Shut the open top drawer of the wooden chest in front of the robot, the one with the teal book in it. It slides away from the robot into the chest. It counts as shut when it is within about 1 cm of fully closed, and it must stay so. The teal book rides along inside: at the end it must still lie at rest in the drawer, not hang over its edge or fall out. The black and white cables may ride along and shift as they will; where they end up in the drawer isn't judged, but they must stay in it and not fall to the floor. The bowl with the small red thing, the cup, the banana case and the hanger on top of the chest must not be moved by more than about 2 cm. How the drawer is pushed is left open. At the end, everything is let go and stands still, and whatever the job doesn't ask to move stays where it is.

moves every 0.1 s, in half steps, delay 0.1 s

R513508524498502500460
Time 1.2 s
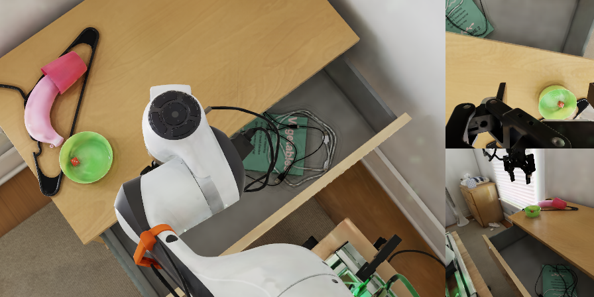C579 R469782299491600501434495425088e533669205

R526516551498502502460
R541526574496504502460
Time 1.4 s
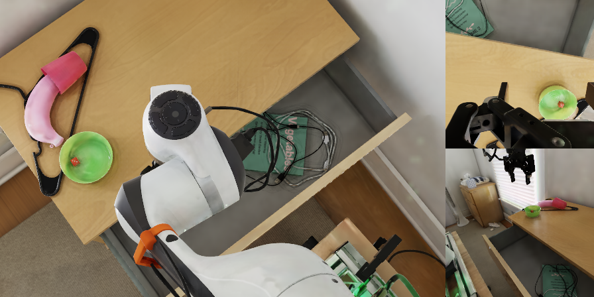C579 R470782299491600500434494425080e533669206

R549530590496502504460
R553532596496502504460
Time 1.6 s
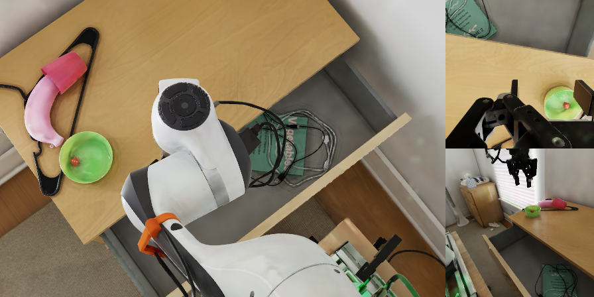C579 R473784303491600500433494426059e532669208

R555534592496502504460
R559536586496502504460
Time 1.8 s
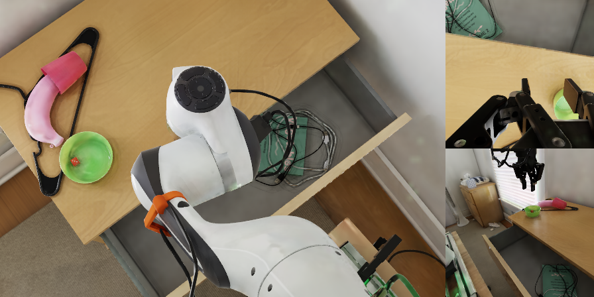C579 R478787308490600498433492427038e530668212

R563536580496502504467
R572536567496504504477
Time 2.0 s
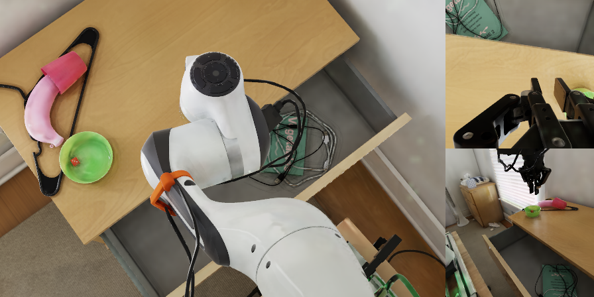C579 R481789312490599497432491427023e528669215

R578538555496504504488
R580538545496502506500
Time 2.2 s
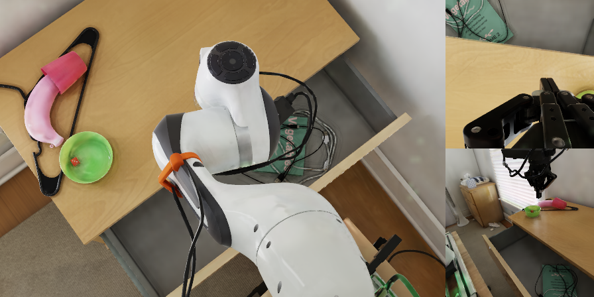C579 R488793317490599496431490428001e526669220

R583538529496502506500
R583538517498502506500
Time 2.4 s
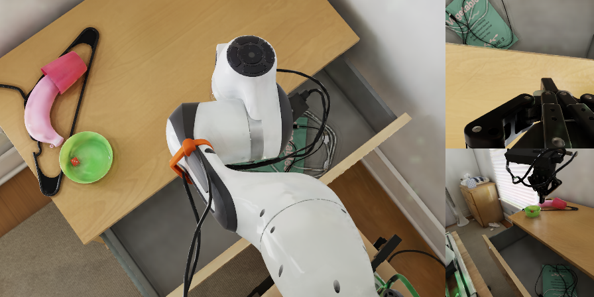C579 R494796319489599494430488429000e525669223

R584540507498502506500
R580542491498504506500
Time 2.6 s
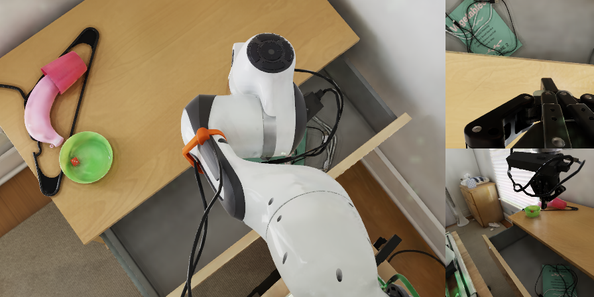C579 R501799319488599493430486430000e525670224

R581544477498504506500
R579544469500504506500
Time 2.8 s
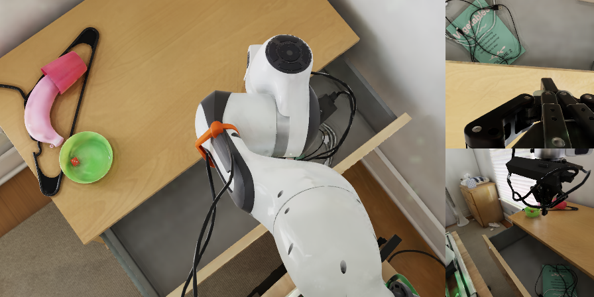C579 R505801319488599492430485431000e525670226

R575544463500502506500
R572544457500502506500
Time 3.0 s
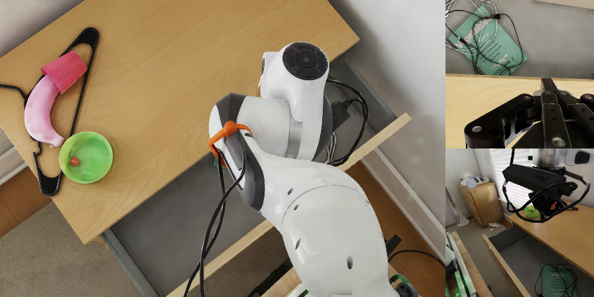C579 R512804317487599490429484432000e526670226

R570544455500504506500
R549530468500502506500
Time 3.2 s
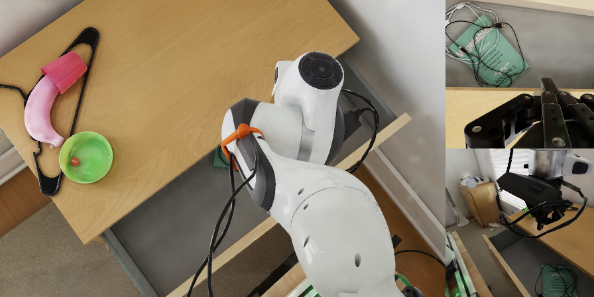C579 R517808313486599489428483432000e527670226

R547532466500502506500
R547538464502502506500
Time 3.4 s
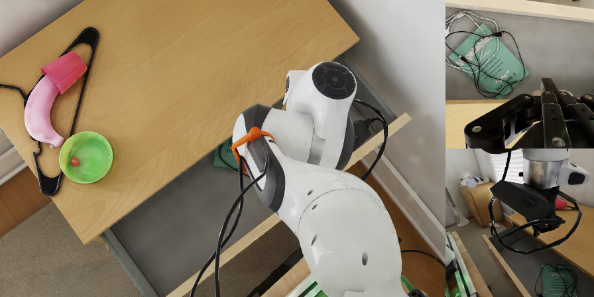C579 R523811309485598488428481433000e528670226

R556546456500504506500
R562554448500504504500
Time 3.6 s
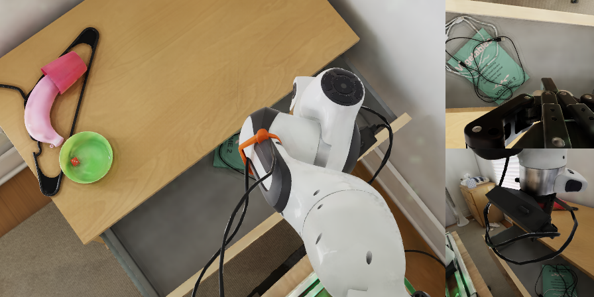C579 R526814306484598487428480434000e528670226

R562558446500504504500
R560560446500504504500
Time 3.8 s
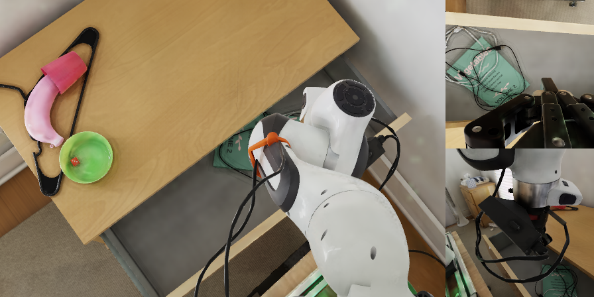C579 R530818302483598486427479435000e529670227

R556566448500504504500
R554570450498504504500
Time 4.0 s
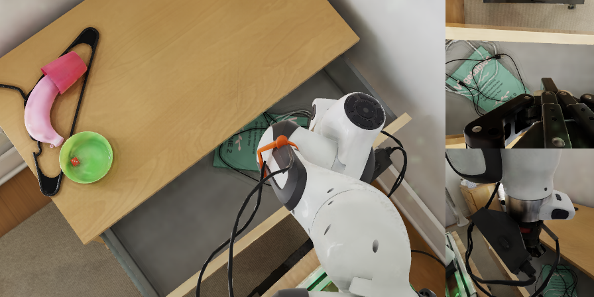C579 R534822297482597486427477436000e529671229

R554574452
R552580456498502502500
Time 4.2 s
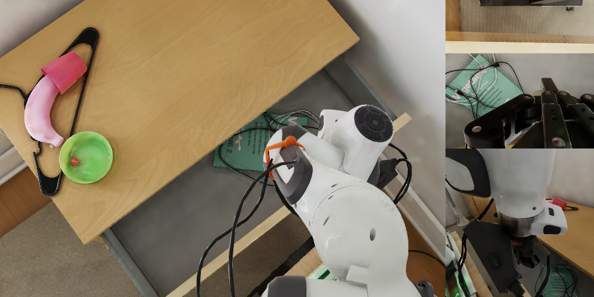C579 R537827293480597485426475437000e527672232

R550586460498502500500
R547590462498502500500
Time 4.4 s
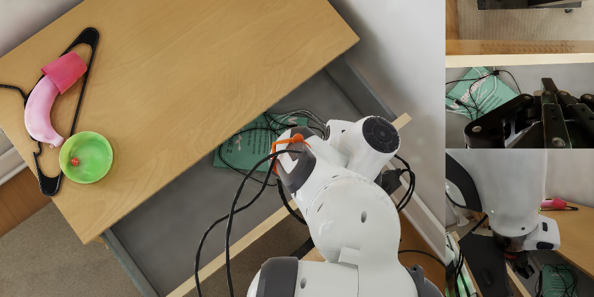C579 R540832290479597485426474438000e526673237

R541596469496502500500
R535600477
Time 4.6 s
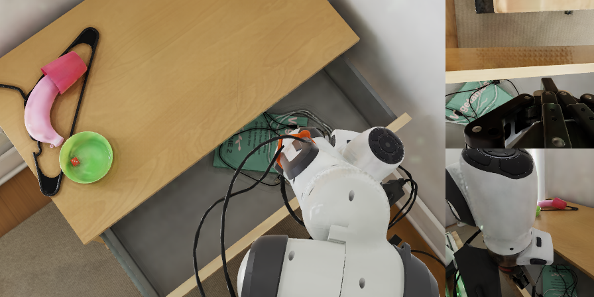C579 R542838286478596484425473439000e523676244

R530592489496502500500
R524594501
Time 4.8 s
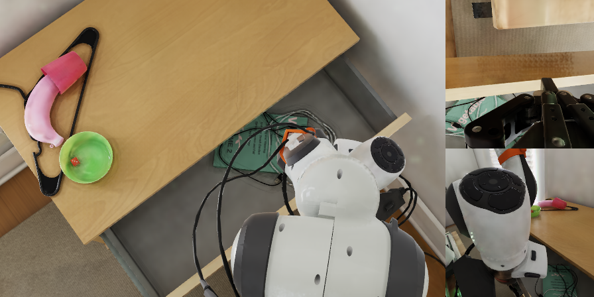C579 R544845283477596483425472440000e522680251

R520596507498502500500
R515596515
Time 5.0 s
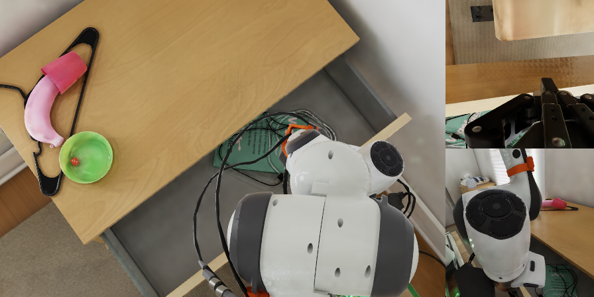C579 R545851281477596482424471441000e521685258

R511596518
R505584528502500502500
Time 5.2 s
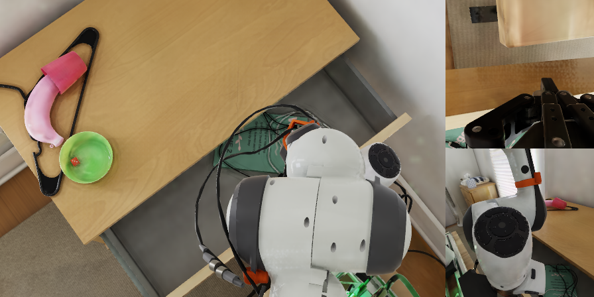C579 R545855281477595481424470442000e521688262

R499574534504500502500
R492556546508502504500
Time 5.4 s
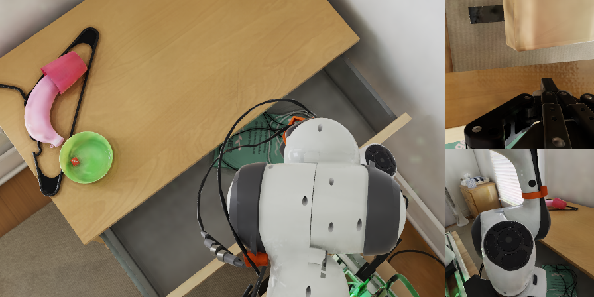C579 R545861281477595480424470442000e521693268

R486542552510502504500
R480526557510504506500
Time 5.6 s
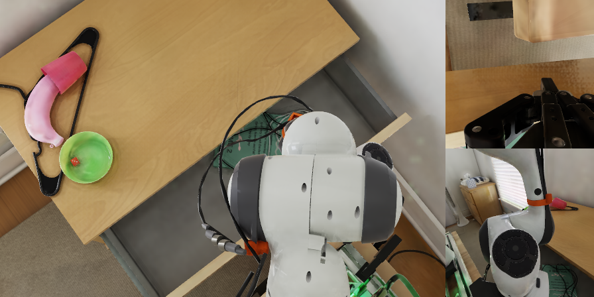C579 R543866283476595480425469442000e521697271

R476514561510504506500
R467508571512504510500
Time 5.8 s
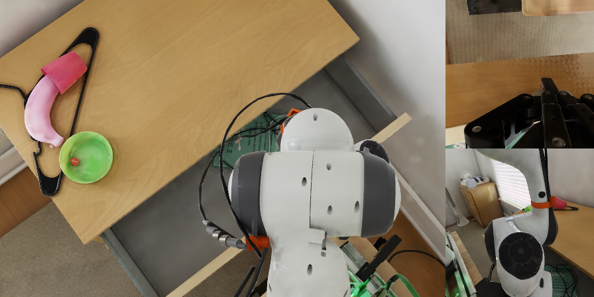C579 R541868286474595482425469442000e521700273

R455504584514506513500
R440502604515508517500
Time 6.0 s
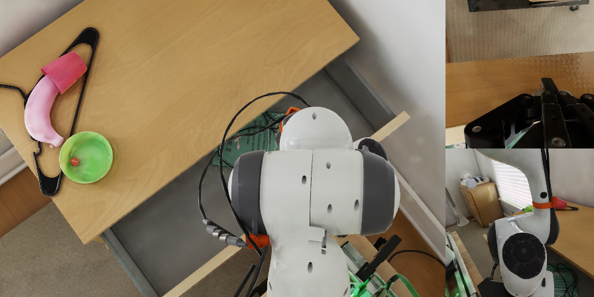C579 R540869288474595483425469442000e521700274

R428500615517508519500
R438498604515508517500
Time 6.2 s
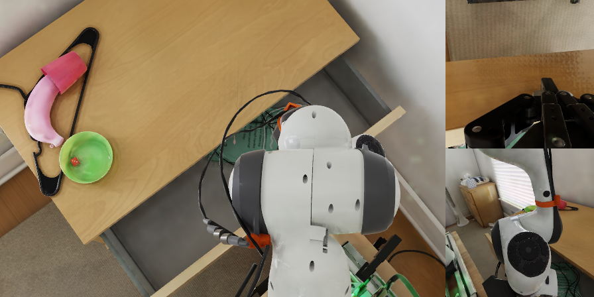C579 R537869292471595485425468442000e522701274

R436498606515510517500
R436498606515510519500
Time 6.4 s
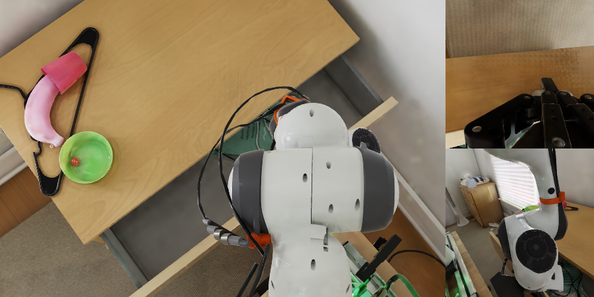C579 R533869298468594488426468441000e521701274

R449498588511510516500
R447498592511510516500
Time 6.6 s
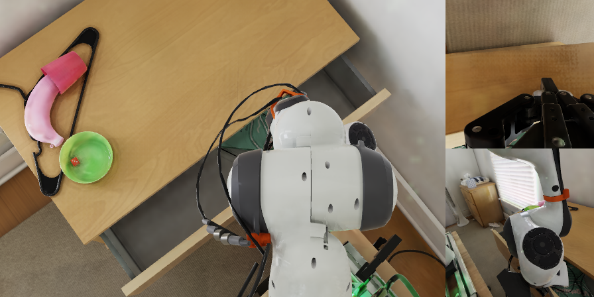C579 R529869303466593491426467441000e521702275

R442498598513512517500
R451498586511510514500
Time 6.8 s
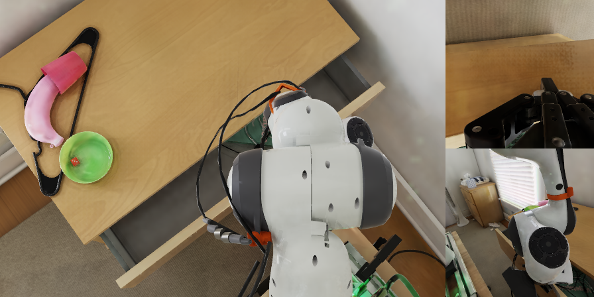C579 R525869307463593493427466441000e521703275

R445498594511512516500
R438498602513512518500
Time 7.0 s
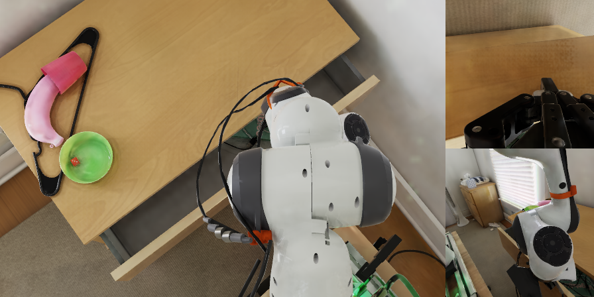C579 R522869312461592495427465442000e521703276

R449498590511510516500
R447496592511510516500
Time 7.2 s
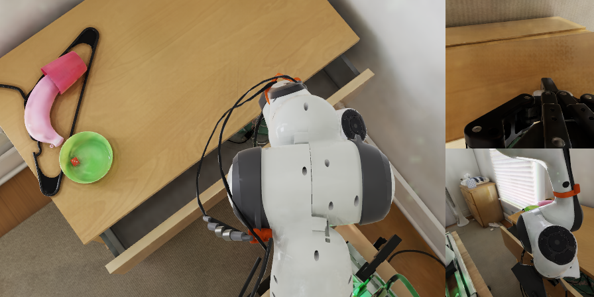C579 R519869316458591497427464442000e521704277

R451496588511510514500
R453496582509510514500
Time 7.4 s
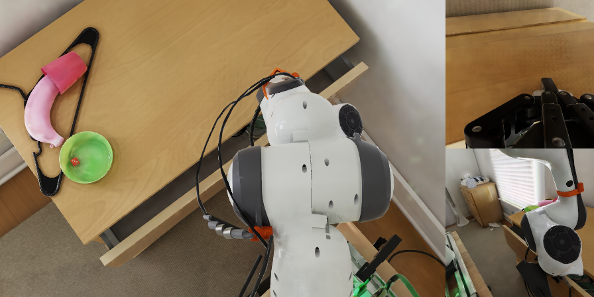C579 R515869320456590499427464442000e521706277

R461496575510510512500
R465496569508510512500
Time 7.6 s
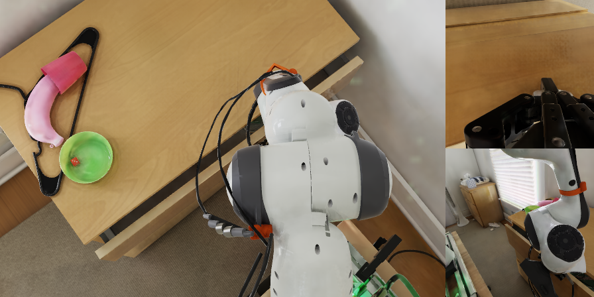C579 R513869324454589501427463442000e521707278

R470496561508508510500
R474496555508508510500
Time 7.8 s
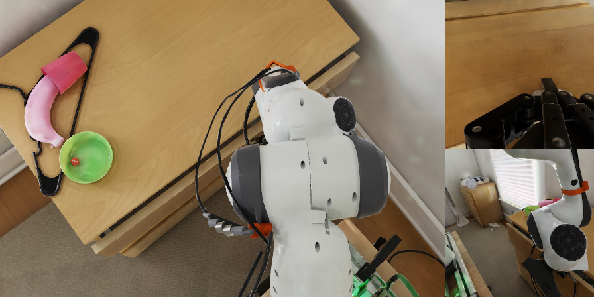C579 R511869326453588502427463442000e521707278

R478496551506508510500
R478496549506508510500
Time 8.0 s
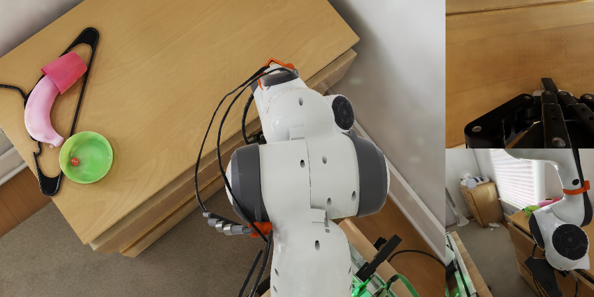C579 R509869328452588503427462442000e521708279

R480496549506508510500
R478494549506508508500
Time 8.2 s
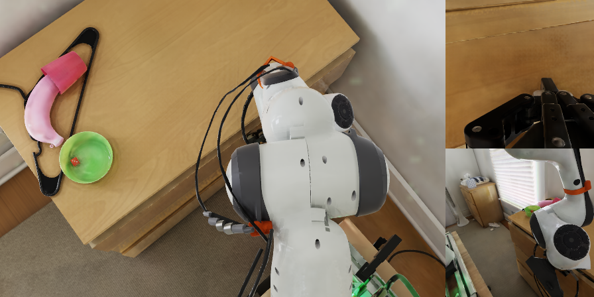C579 R508869329451587504428462443000e521708279

R480494547506508508500
R482494543506506508500
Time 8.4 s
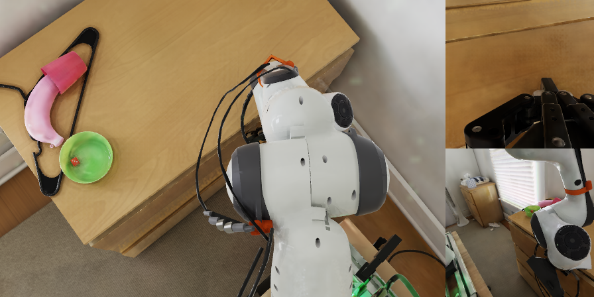C579 R508869330451587504428462443000e521709279

R485494539506506508500
R487494538506506506500
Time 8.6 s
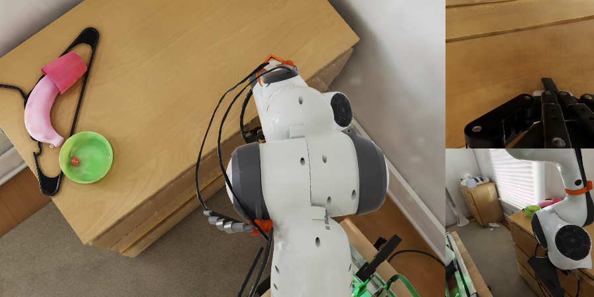C579 R507870331450587505427461443000e521709279

R487492538506506506500
R487492538506506506500
R487492538506506506500
R487492538506506506500
R487492538506506506500
R503490514506506506500
R522488491504504506500
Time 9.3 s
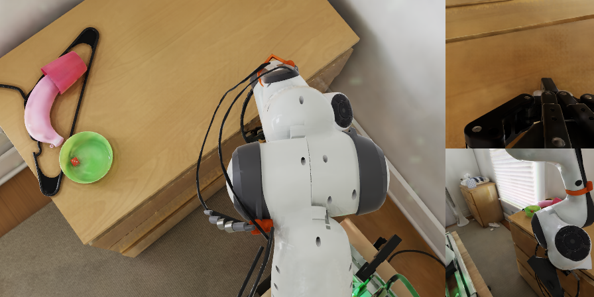C579 R508870331450587505427461444000e521709280

R529486481504502504500
R542462457500500500540
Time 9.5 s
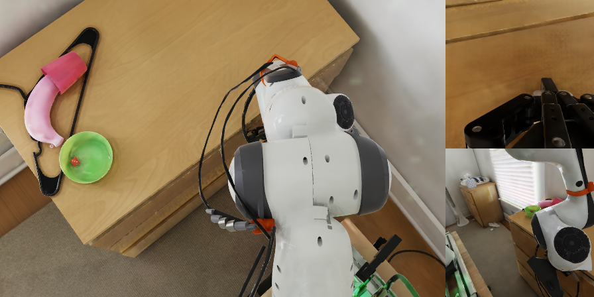C579 R509870331450586506426461445000e522709280

R548438438496500498540
R547400432492498496540
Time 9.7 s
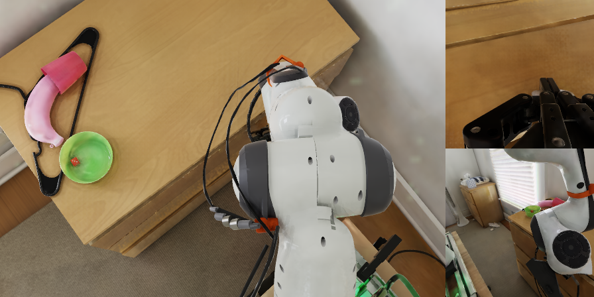C579 R511869330450586506426461445008e523708279

R543368432490498494540
R530356443488498494540
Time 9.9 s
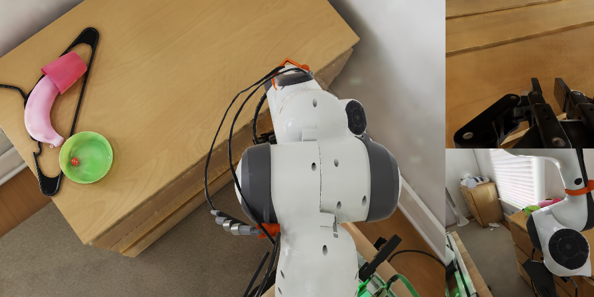C579 R515865326451587505425461446028e524704276

R518356449490500494540
R504394454492500496540
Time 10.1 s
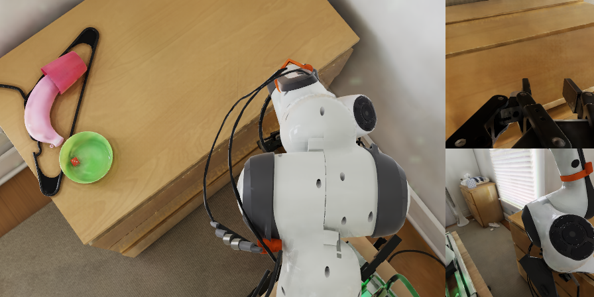C579 R518856325453588503425462446047e524697271

R498432458494500498536
R497466460494498500526
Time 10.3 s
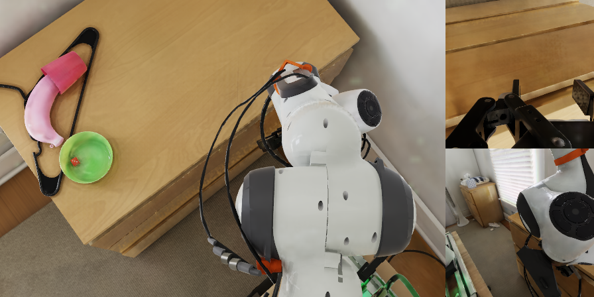C579 R518849324454588503424462447067e524692266

R501486466494498500517
R505492470494498500507
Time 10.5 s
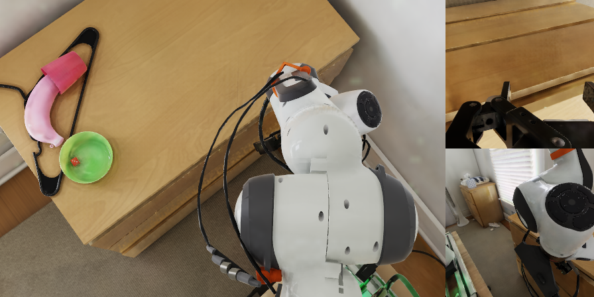C579 R518847323453588503424462447085e524690264

R505490476
R505488482
